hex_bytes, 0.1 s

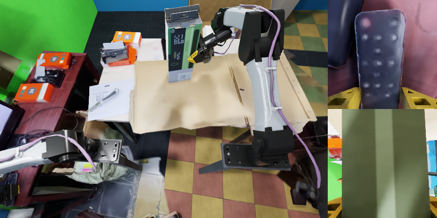R 95 557 541, -85 49 -16, 19 -1 -98, 60. L -713 761 -46, -5 99 16, 96 0 29, 40. Camera 737, -3 91 42, 100 4 0

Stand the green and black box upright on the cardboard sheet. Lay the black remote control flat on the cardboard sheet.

7A58027C8800800800CB981585476B800800800FFF
